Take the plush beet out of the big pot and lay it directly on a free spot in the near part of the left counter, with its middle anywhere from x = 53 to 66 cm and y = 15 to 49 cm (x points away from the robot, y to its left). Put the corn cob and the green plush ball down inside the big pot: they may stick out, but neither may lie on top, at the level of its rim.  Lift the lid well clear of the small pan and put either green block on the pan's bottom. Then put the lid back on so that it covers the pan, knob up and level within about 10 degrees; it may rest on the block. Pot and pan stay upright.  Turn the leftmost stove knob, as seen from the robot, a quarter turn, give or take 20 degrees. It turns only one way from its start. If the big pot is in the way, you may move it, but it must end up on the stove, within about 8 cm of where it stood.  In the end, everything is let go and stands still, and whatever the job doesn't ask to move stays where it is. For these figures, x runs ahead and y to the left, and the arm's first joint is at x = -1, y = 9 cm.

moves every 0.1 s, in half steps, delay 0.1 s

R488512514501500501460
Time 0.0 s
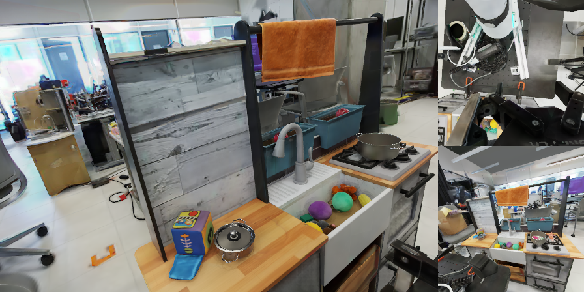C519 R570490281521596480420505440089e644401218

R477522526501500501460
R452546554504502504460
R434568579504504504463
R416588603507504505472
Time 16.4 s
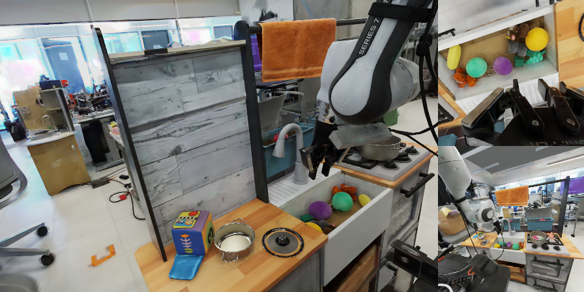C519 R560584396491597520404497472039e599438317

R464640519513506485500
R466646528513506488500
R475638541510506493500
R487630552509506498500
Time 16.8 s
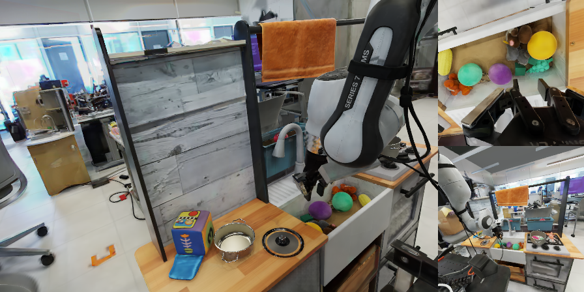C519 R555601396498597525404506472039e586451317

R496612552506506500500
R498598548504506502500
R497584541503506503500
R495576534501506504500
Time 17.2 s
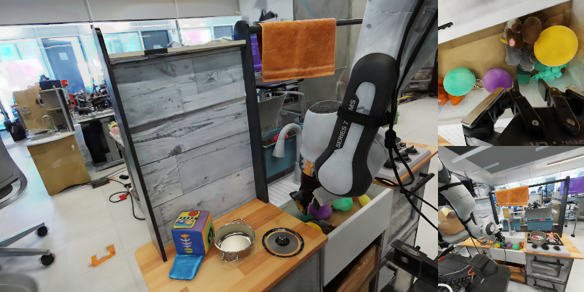C519 R555615400500596528404508472039e582467319

R497570530500506503500
R497566524499506501500
R498550518497506503500
R498538513497506503500
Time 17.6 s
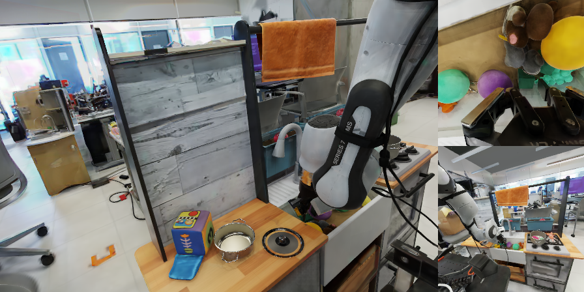C519 R554623404500596530404508472039e583476319

R501526507497506503500
R501520504496506501500
R503516500494506503500
R501516499494506503500
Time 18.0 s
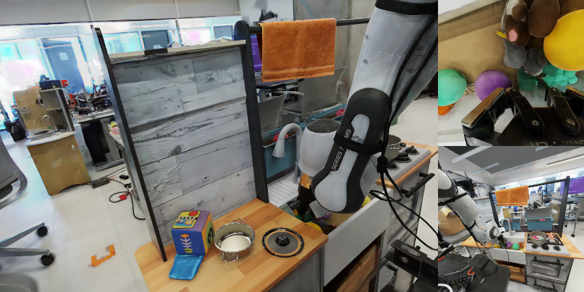C519 R554625405499595530404508472039e584479320

R501514499497506503500
R501512499
R500508497
R497504497
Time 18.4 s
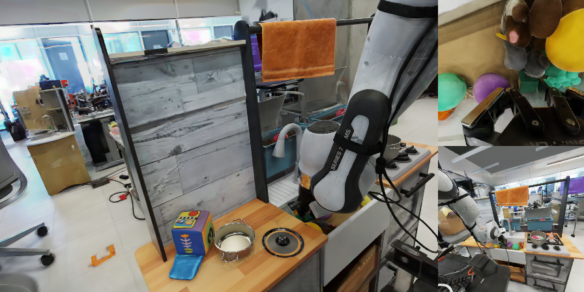C519 R555627405499596529404507474039e585480320

hold
hold
hold
hold
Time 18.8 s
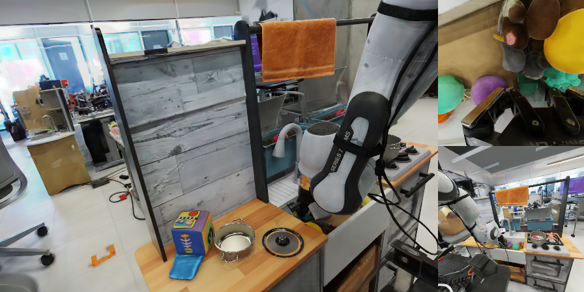C519 R554627405499596529404507474039e585481320

hold
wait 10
R501498499499500499460
R501498499499500499460
R501498499499500499463
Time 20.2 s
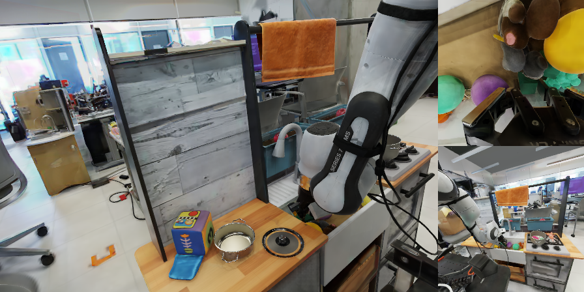C519 R554627405499596528404507474033e585481320

R501496499500500500470
R500498500500500500471
R501498499500500500471
hold
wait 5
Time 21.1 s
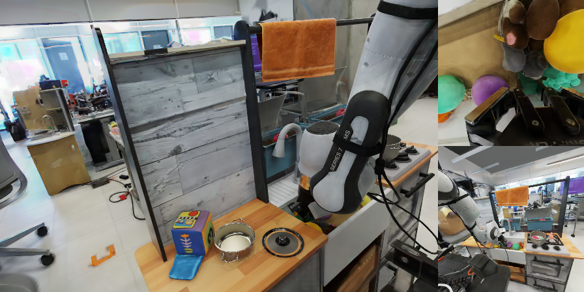C519 R554627405499596528404507474029e585481320

hold
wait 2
R499482496
R499462490
R500428482
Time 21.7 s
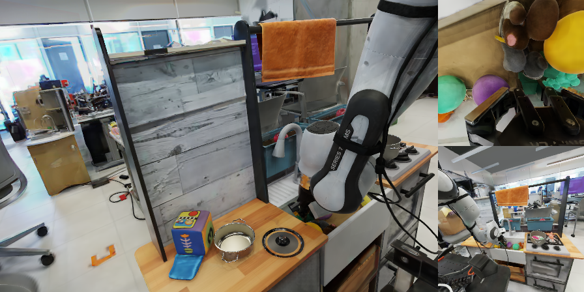C519 R555626405500596528404507475029e585479320

R499400472
R502380463
R502370455
R497364452500498500490
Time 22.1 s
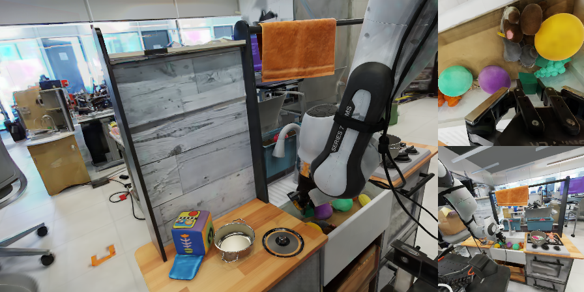C519 R554614403499596528404507475029e583467319

R488362448
R469352445500492500490
R451342442500490500490
R423352432499488499490
